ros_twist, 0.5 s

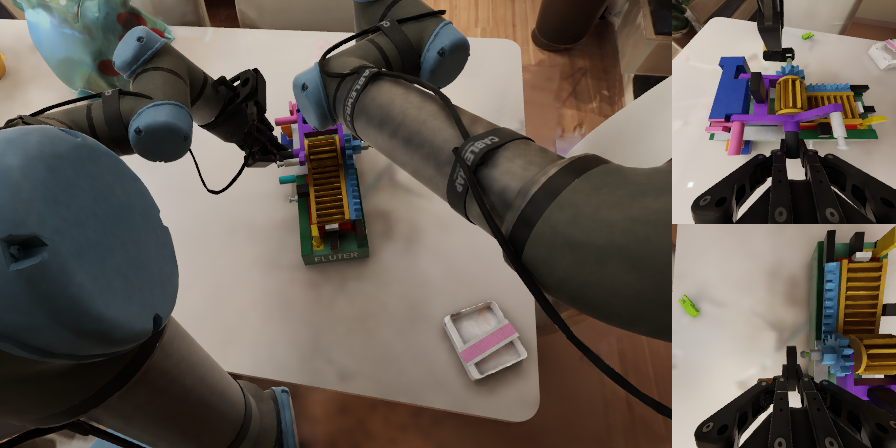R 625 65 114, -2 -1 -100, -25 97 0, 14. L 547 249 113, 12 -49 -87, -97 -26 1, 22. Camera 84 12 758, 45 15 -88, 16 -98 -8

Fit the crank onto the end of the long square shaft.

right_twist: {linear: {x: -0.005, y: 0.021, z: 0.000}, angular: {x: 0.00, y: 0.00, z: 0.00}}
right_gripper: {position: 0.000}
left_twist: {linear: {x: 0.000, y: 0.000, z: 0.000}, angular: {x: 0.00, y: 0.00, z: 0.00}}
left_gripper: {position: 0.000}
